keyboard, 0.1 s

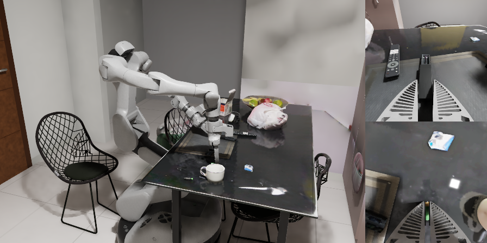R 183 796 1552, 10 99 -1, -4 0 -100, 9. L 210 791 1923, 72 57 -40, -49 0 -87, 35. Camera 813, 0 34 94, 100 0 0

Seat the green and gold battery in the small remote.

R> x2 L> x7
